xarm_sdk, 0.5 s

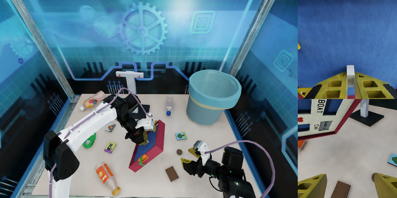R 216 -216 177, 59 69 -42, 72 -68 -12, 56. L 268 -28 204, -35 -58 -73, -93 11 35, 8. Camera -42 -63 807, 69 3 -72, 2 -100 -1
right.set_servo_cartesian([216.0, -216.5, 177.2, -164.5, -64.4, 32.7])
right.set_gripper_position(515)
left.set_servo_cartesian([268.0, -28.3, 204.3, 154.3, -35.6, -81.3])
left.set_gripper_position(69)

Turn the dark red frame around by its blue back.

right.set_servo_cartesian([239.8, -237.3, 143.0, -162.0, -41.4, 12.8])
right.set_gripper_position(361)
left.set_servo_cartesian([289.9, -21.3, 158.1, 173.8, -13.2, -94.1])
left.set_gripper_position(0)
